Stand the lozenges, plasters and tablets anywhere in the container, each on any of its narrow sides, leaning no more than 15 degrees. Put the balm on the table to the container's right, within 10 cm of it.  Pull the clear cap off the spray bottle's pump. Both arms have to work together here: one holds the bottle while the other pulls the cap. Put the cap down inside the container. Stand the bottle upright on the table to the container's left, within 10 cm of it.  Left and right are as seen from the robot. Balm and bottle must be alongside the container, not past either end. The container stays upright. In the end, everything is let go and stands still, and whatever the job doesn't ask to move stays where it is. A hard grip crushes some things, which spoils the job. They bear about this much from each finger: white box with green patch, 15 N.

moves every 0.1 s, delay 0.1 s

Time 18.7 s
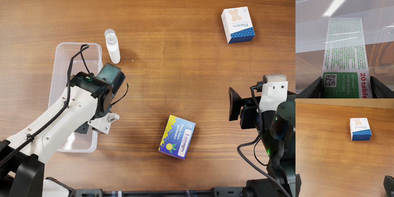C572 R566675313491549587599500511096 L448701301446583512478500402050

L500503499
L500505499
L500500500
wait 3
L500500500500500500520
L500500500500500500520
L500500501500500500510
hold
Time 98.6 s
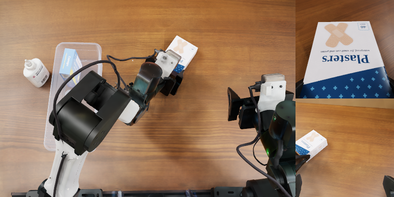C572 R565675313489549586599500512094 L524719348552545573582500442079

L502448508504502500500
L498440506503504504500
L488434502503507508500
L480434498503510513500
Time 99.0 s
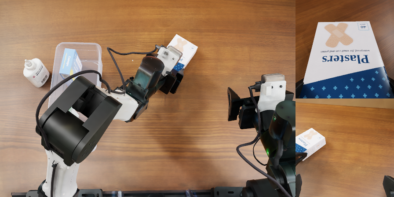C572 R565675313489549586599500512094 L523713346549552569581501442079

L472437496503512515500
L470437496504514516500
L470439494503515517500
L470441493503516517500
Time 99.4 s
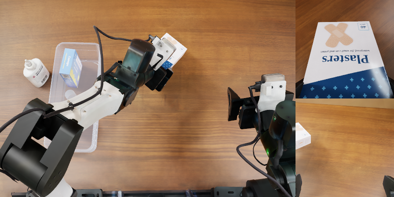C572 R565675313489549586599500512094 L511701342542568560575511435079

L470443493503516517500
L469444493503516517500
L468447493503516517500
L468448493503515517500
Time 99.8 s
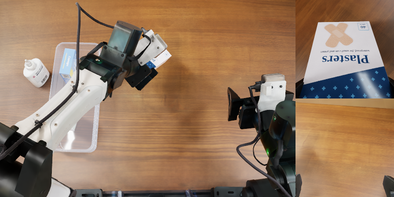C572 R565675313489549586599500512094 L497689336531583547561521423079

L467455494501515518500
L466461495500514520500
L465463496500514521500
L464465495499513522500
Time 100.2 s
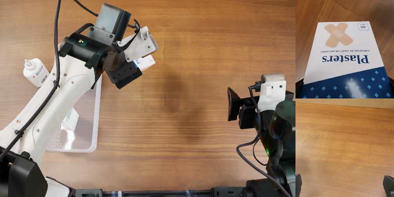C572 R565675313489549586599500512094 L488680331520591537547525415079

L464470496498512522500
L464474496497512522500
L465477496496512523500
L466479495496511523500
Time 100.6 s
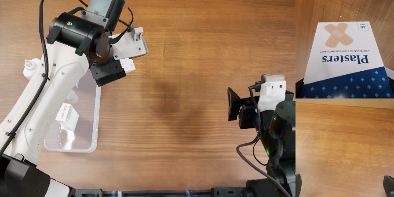C572 R565675313490549586599500512094 L478672328502596529531527409079

L467484496496510523500
L468487495495510522500
L471494494494509521500
L476499494494508518500
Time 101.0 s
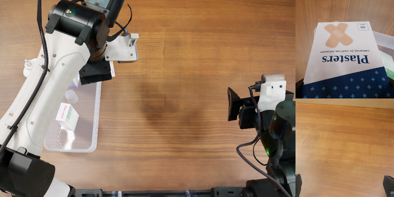C572 R565675313490549586599500512094 L468668325483596523516525405079

L480502494495507515500
L483503493495506512500
L484504492494505511500
L485507490493505512500
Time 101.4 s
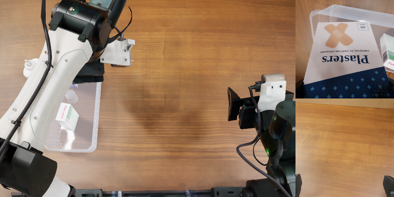C572 R565675313490549586599500512094 L463669325471594521508524403079

L487507491493505512500
L488508491493505512500
L488507491493505511500
L489506491493504509500
